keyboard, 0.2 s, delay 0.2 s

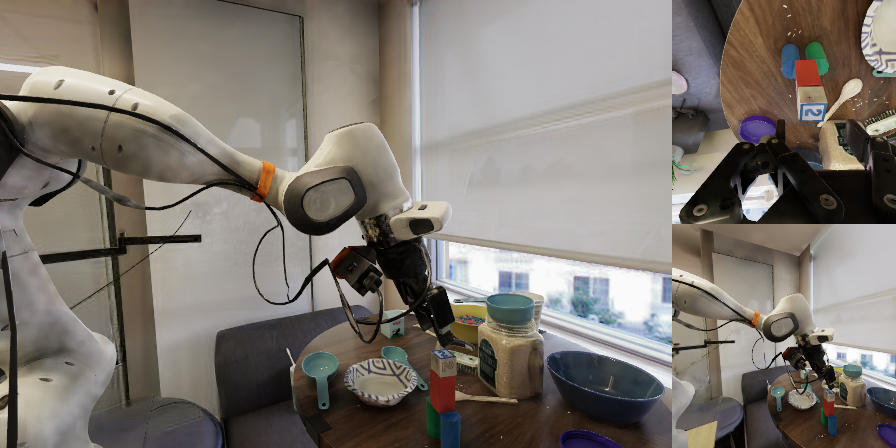R 155 215 510, 40 91 9, -22 0 98, 58. Camera 407, 0 8 100, 100 2 0

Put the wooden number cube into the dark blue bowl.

> d7 f15 w3 q1
